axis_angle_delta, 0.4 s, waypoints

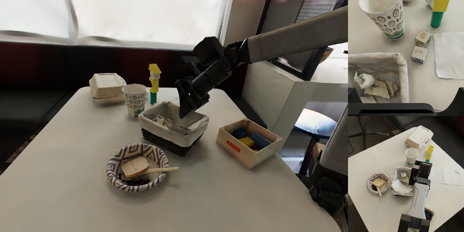R 396 -121 68, 64 -3 -77, -25 -96 -16, 48. Camera 278 364 367, 27 -80 -53, -93 -35 6

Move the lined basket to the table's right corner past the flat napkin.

position: -0.1 0.2 -0.3; rotation: -0.19 0.59 0.79 0.9; gripper: 4.9
